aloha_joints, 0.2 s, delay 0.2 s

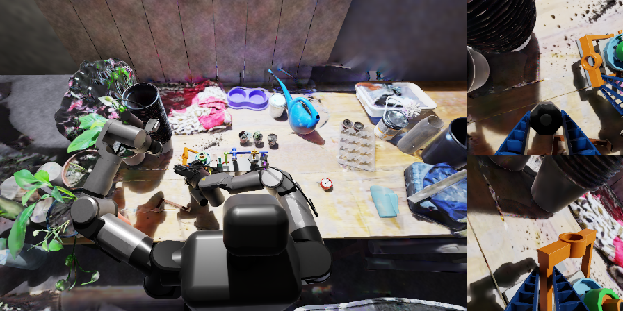R joints -96 -12 94 -81 -23 52 -36, 478 224 96, 69 47 -54, 72 -44 54, 14. L joints -71 79 -39 -83 90 88 82, 482 348 229, 34 -9 -94, -25 -97 0, 32. Camera -89 27 1154, 51 -2 -86, -3 -100 1
[-1.241, 1.382, -0.682, -1.444, 1.569, 1.535, 1.437, 0.31, -1.683, -0.209, 1.642, -1.410, -0.394, 0.909, -0.627, 0.14]

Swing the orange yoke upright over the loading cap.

[-1.241, 1.382, -0.682, -1.444, 1.569, 1.535, 1.437, 0.00, -1.565, -0.331, 1.606, -1.546, -0.142, 0.869, -0.438, 0.00]
